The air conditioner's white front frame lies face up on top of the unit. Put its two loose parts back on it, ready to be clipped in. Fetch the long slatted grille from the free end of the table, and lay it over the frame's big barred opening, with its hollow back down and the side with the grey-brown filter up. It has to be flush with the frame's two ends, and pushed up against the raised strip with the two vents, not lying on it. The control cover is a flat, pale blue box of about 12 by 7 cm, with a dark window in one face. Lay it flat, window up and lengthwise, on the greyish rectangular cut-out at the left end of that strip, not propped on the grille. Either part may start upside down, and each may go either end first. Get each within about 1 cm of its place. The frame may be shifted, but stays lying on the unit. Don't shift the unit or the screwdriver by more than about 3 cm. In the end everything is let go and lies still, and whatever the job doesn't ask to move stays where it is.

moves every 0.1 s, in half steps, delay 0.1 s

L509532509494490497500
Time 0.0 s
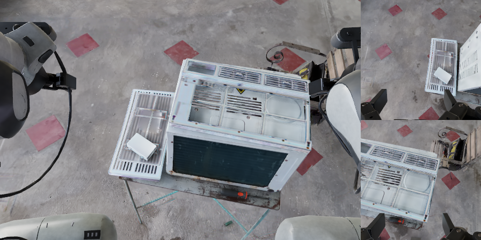C557 R589646366501588547600497504088e575600216 L421644366498588548600501502088e442600216

L516566519487480493500
L525604534481470494500
L526612542479466492500
L530618542479466492500
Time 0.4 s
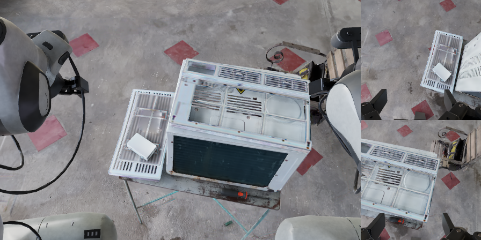C557 R589646366501588547600497504088e575600216 L424659369496592538598497519088e444591226

L530618544479466490500
L530618542481466492500
L530618544481468492500
L530618544481470494500
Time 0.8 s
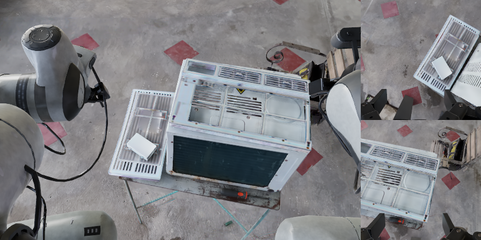C557 R589646366501588547600497504088e575600216 L430682376495597524591495540088e445577249

L530618542481472494500
L530618544483474493500
L530618544485474493500
L528620544486476495500
